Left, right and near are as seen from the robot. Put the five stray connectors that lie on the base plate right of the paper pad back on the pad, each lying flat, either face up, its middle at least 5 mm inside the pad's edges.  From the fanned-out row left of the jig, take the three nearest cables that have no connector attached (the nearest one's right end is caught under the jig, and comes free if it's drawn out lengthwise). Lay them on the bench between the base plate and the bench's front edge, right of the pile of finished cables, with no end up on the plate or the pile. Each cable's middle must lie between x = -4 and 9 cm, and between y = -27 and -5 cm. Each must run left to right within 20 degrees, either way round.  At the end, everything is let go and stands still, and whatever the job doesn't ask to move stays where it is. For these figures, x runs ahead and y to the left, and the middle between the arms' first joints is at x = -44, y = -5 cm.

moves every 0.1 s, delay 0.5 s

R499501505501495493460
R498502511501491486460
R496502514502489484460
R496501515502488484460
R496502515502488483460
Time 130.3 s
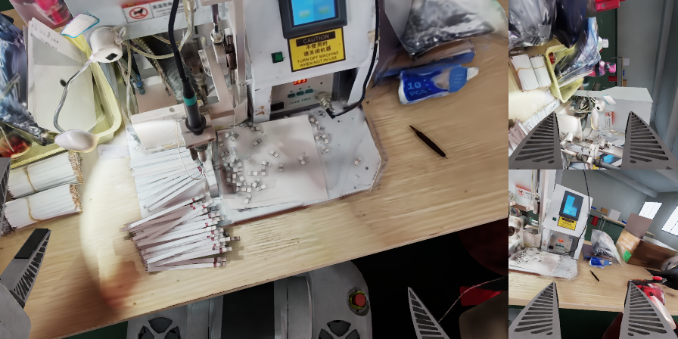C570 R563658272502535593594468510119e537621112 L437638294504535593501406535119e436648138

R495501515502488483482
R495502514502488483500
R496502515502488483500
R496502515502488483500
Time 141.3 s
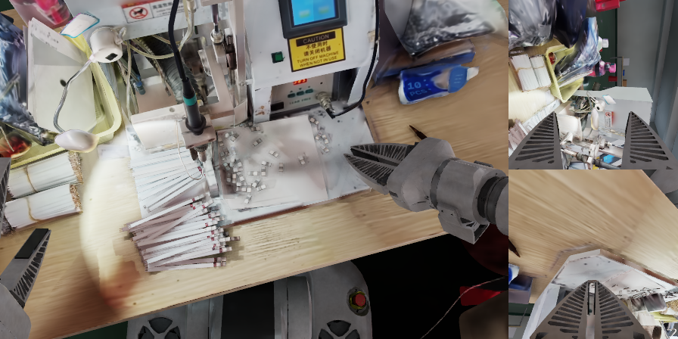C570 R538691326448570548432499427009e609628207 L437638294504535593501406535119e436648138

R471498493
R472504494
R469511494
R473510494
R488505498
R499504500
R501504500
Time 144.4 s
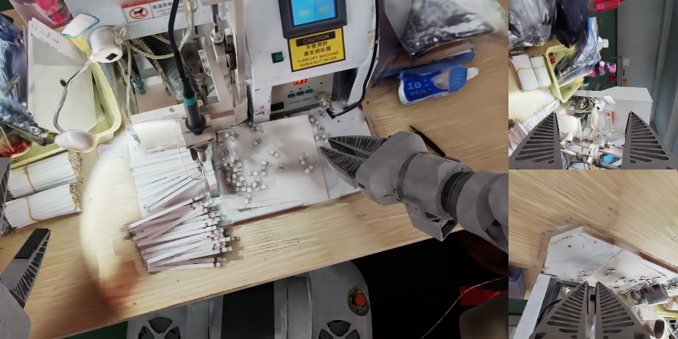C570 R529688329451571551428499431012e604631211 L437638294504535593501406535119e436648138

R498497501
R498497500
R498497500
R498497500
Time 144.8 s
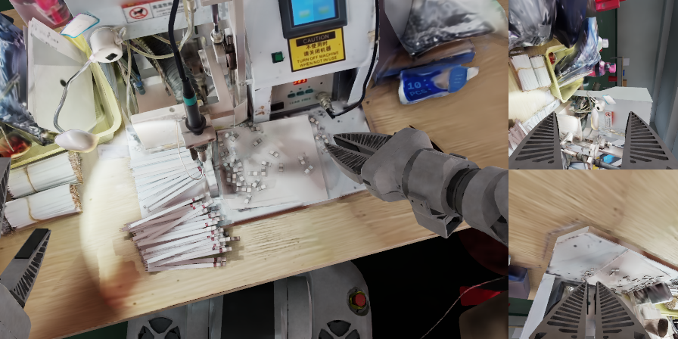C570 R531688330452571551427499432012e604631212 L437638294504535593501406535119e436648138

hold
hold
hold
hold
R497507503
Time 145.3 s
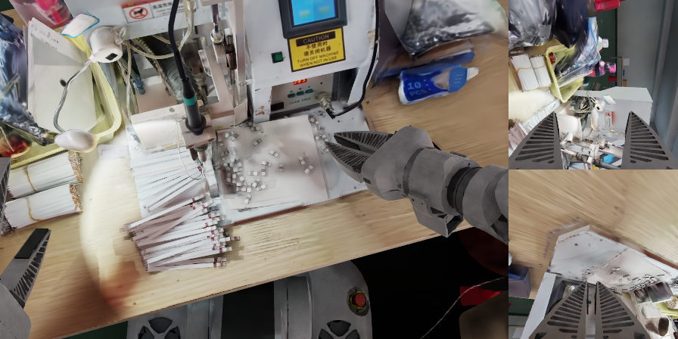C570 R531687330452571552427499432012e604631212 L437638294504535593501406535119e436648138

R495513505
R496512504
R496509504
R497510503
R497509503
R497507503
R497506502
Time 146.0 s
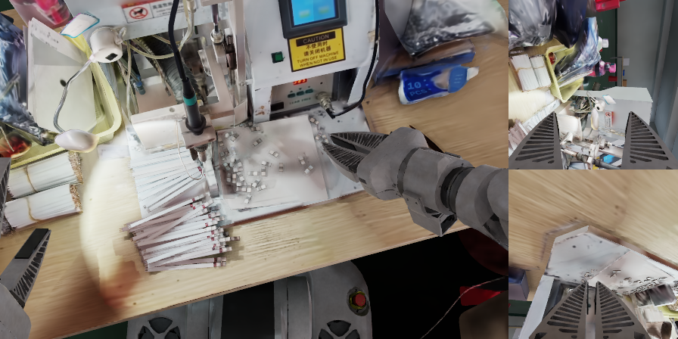C570 R530690331452571551426499432012e603632213 L437638294504535593501406535119e436648138

R498504502
R499504501
R500505501
R500505500
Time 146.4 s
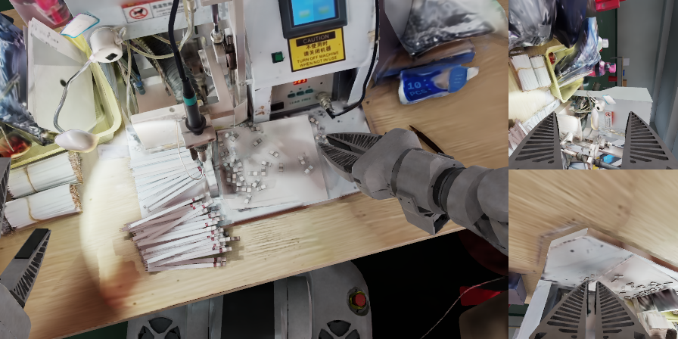C570 R529693332452571552426499432012e601633213 L437638294504535593501406535119e436648138

R500505499
R500504499
R500505498
R500504498
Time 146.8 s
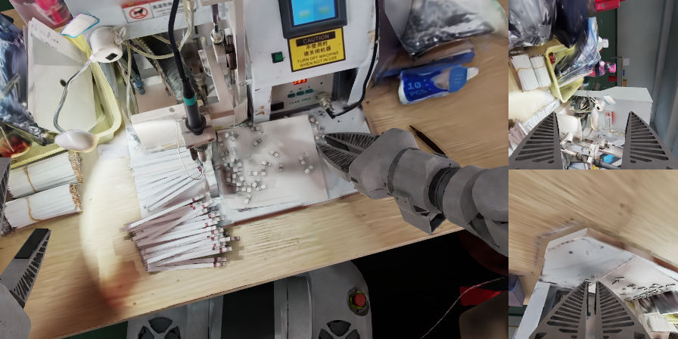C570 R528694333452571552426499432012e600634213 L437638294504535593501406535119e436648138

R500504498
R500504498
R500504498
R501503499
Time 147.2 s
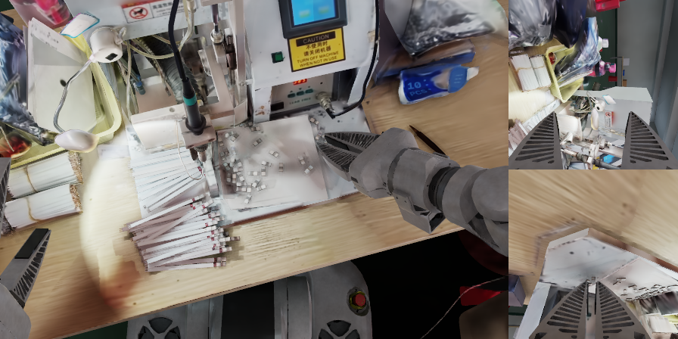C570 R528695333452570552426499432012e600634213 L437638294504535593501406535119e436648138

hold
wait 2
R500500499500500501493
R500501499500500501493
hold
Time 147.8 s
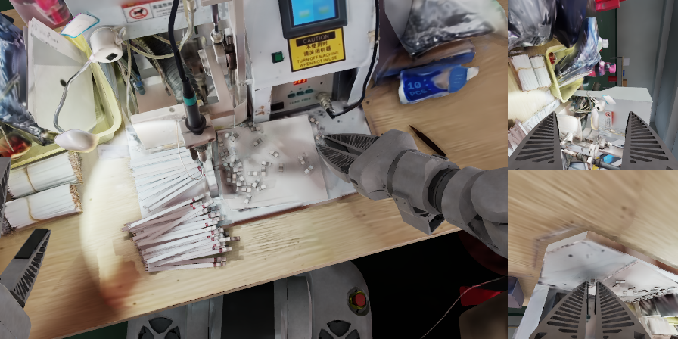C570 R528696333451571552427499432012e600634213 L437638294504535593501406535119e436648138

hold
R501497500
R501493500
R498490500500504500500
R493488502500508500500
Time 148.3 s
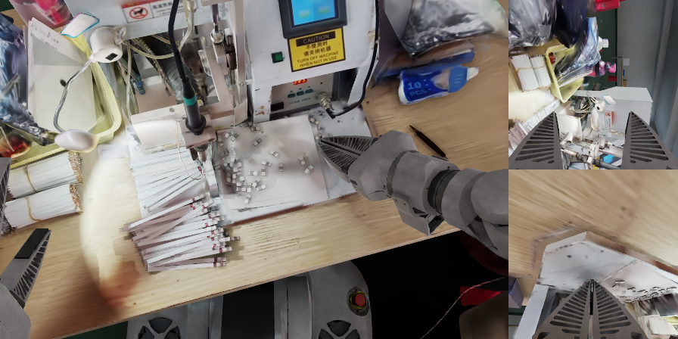C570 R528696333451570552427499432001e600634213 L437638294504535593501406535119e436648138

R488490500500509500500
R487491499500509501500
R490495498499505501500
R494499497
R498497500
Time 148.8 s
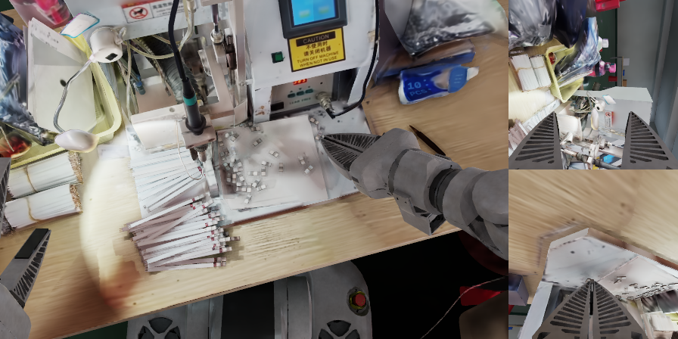C570 R529693333454570554424499435001e600635213 L437638294504535593501406535119e436648138

R499496502
R499496502
R499496502
R500497501
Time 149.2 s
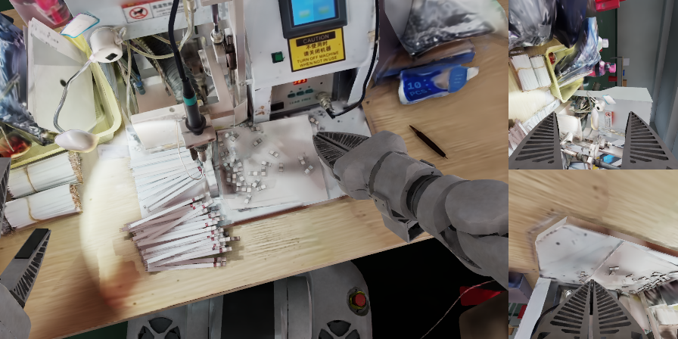C570 R525691333459571558418499443001e596639213 L437638294504535593501406535119e436648138

hold
hold
hold
hold
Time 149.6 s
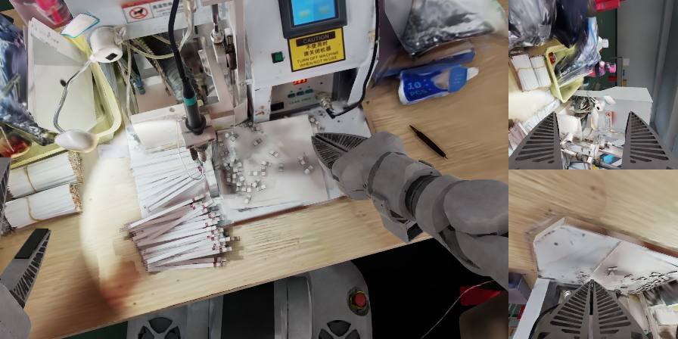C570 R525691333459571558418499443001e595639213 L437638294504535593501406535119e436648138

R488505503501503500500
R477511505501505500500
R479512499
R492510497
R501507498
R500506498
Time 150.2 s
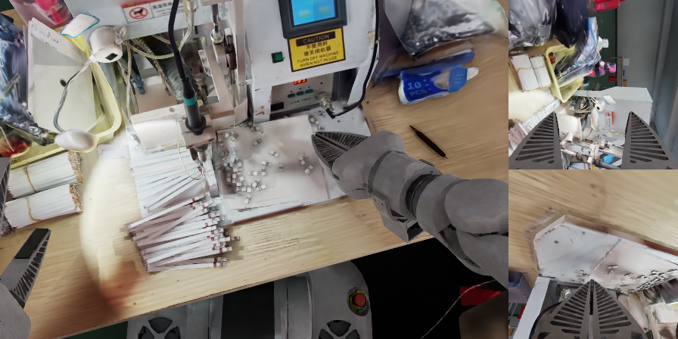C570 R525691334460570559417499444001e595639213 L437638294504535593501406535119e436648138

R500505498499500500509
R500505498499500500509
R500504498500500500506
R500503498
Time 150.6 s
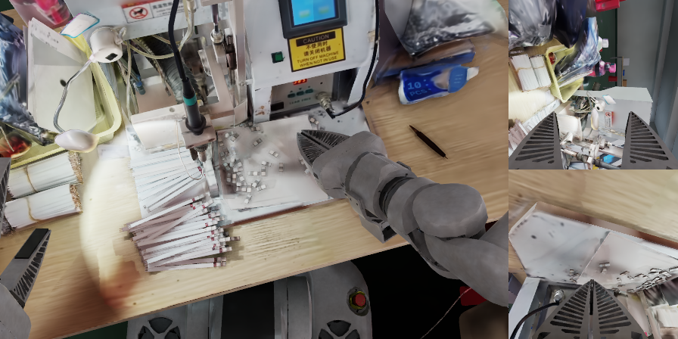C570 R520693335461570560415499447001e590643214 L437638294504535593501406535119e436648138

R500503498
R500502499
R500499500
R500496499
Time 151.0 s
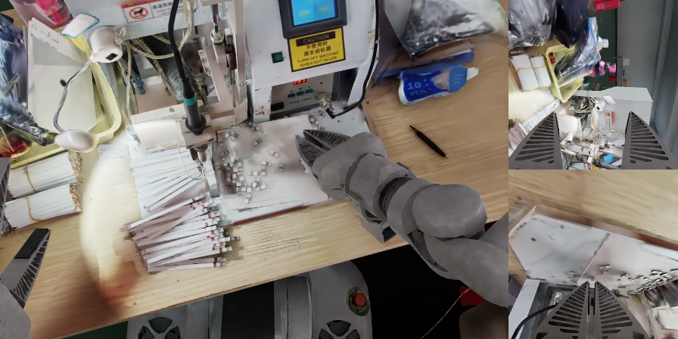C570 R520694335462570560415499447009e590643214 L437638294504535593501406535119e436648138

R510490500500505500508
R521485501500511500508
R522488497499512500500
R520490495499512500500e500502495
R510496496499507500500e504499498
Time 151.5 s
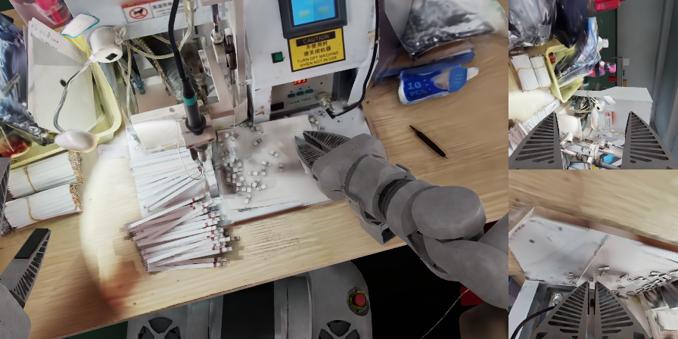C570 R519694334461570560415499447009e589643213 L437638294504535593501406535119e436648138

R505498500
R500500499
hold
hold
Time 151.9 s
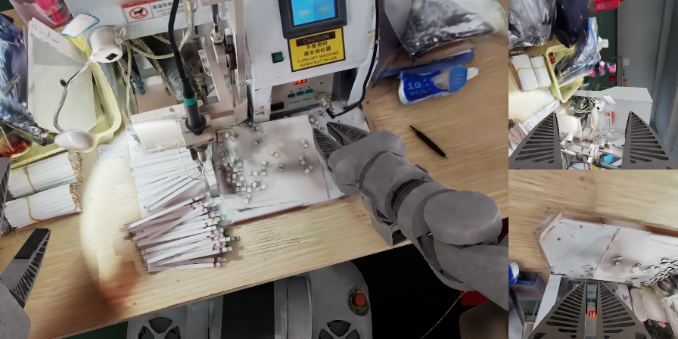C570 R528688335471570565408499460016e588645212 L437638294504535593501406535119e436648138

hold
R499507501
R499513503
R501512503
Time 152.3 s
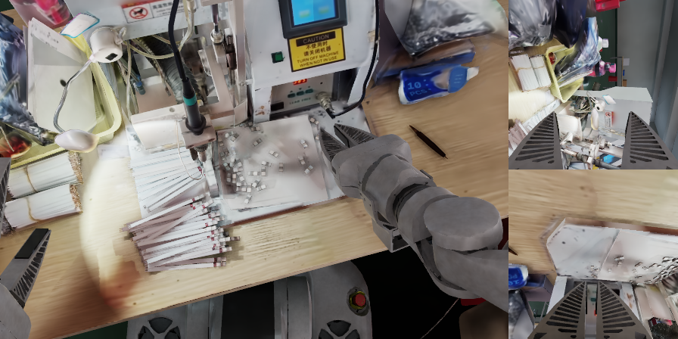C570 R530687334474570566407499464016e589644212 L437638294504535593501406535119e436648138

R501510503
R500510503
R500509503e503498500
R500506503e504497501
R502503504
R500502502
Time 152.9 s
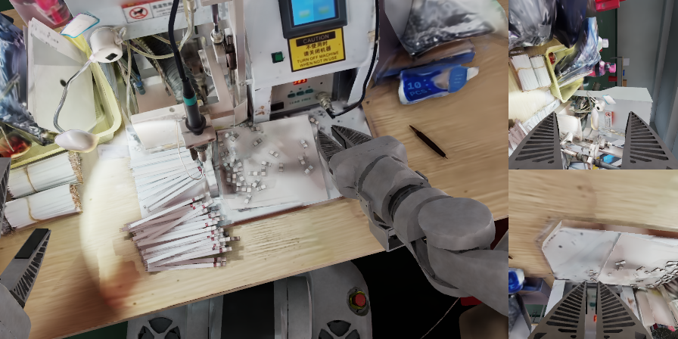C570 R529690335474570566407499464016e589645211 L437638294504535593501406535119e436648138

R500503502
R501503502
R501503501
R501503501
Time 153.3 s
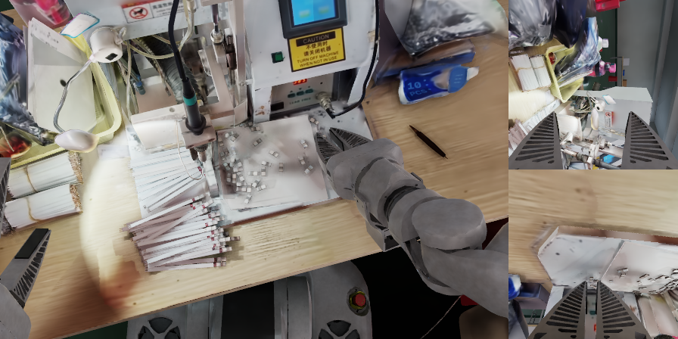C570 R529694336474570566407499464016e589644211 L437638294504535593501406535119e436648138

R501503500
R502503499
R502502499
R501502500
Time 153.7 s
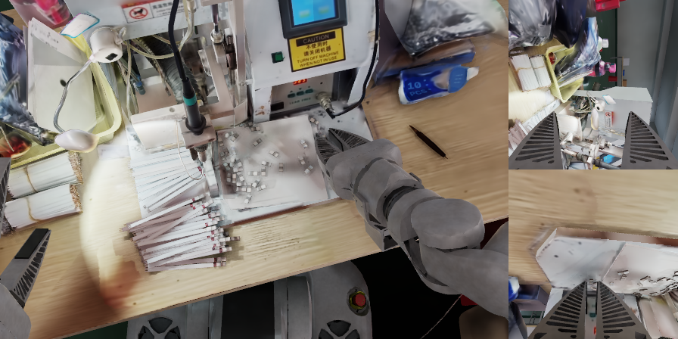C570 R529695336474570566407499464016e589644211 L437638294504535593501406535119e436648138

hold
hold
hold
hold
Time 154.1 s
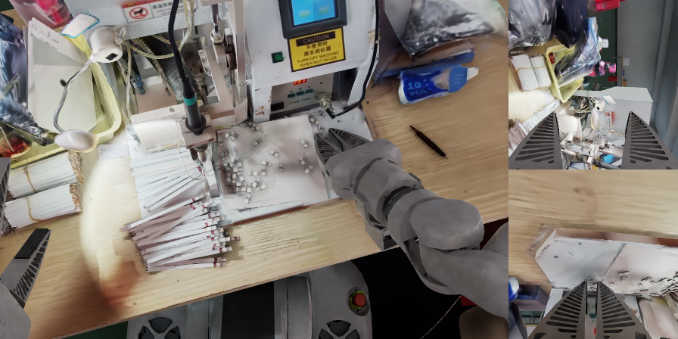C570 R529695336474570566407499464016e589644211 L437638294504535593501406535119e436648138

R500501499500500500489
R500501499500500500489
hold
hold
R500497499
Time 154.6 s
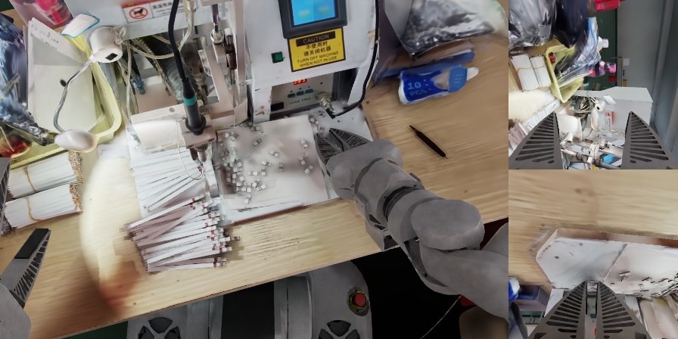C570 R529696336474570566407499464016e589644211 L437638294504535593501406535119e436648138

R500494499
R497491501500504500500
R494488504500508500500
R488488503500509501500
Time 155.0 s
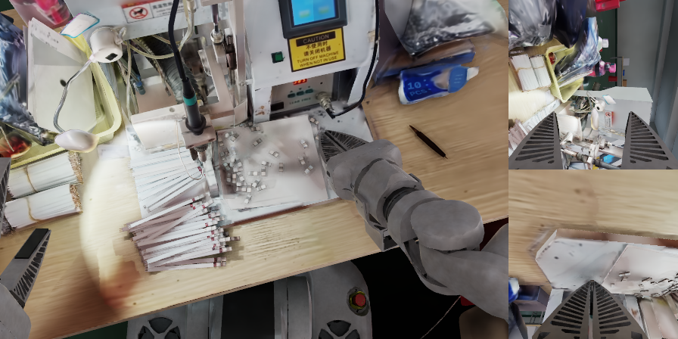C570 R529696336474570566407499464001e589645211 L437638294504535593501406535119e436648138

R487488504500509501500
R490491502500505502500
R494495501
R500497502
R500498501
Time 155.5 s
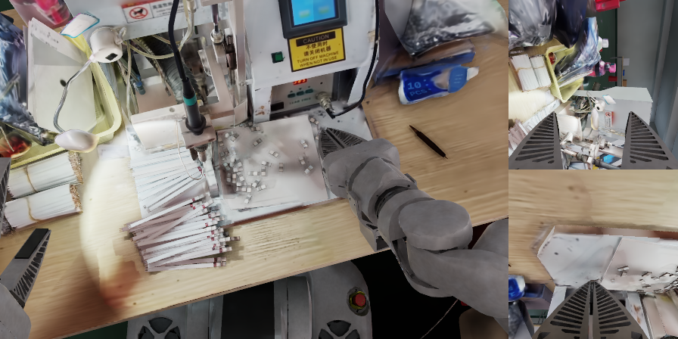C570 R529693337480571568404500471001e585647212 L437638294504535593501406535119e436648138

R500498501
R500498501
R500498501
hold
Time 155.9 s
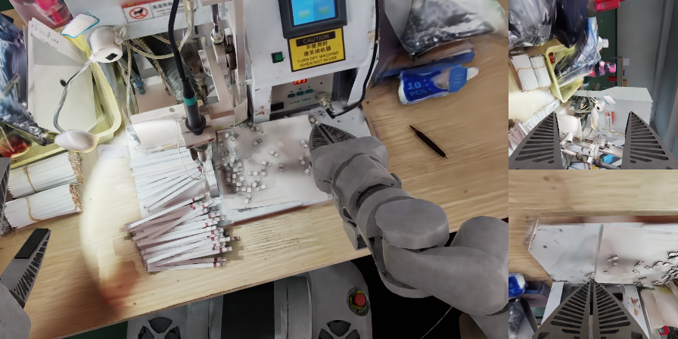C570 R526691337483571569403499477001e578649213 L437638294504535593501406535119e436648138

hold
R487504506500502500500
R476508511500503500500
R476505511501503500500
R489501507
R497502502
R501502501
R500503499
R500503499500500499509
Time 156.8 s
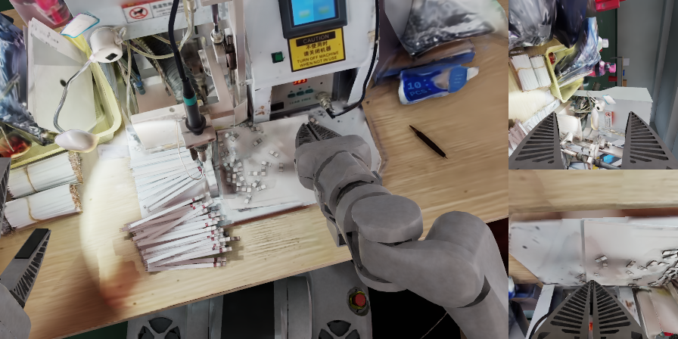C570 R521693339485571569402498480001e574650215 L437638294504535593501406535119e436648138

R501503499500499499509
R501502500500500500506
R501502500
R501502500
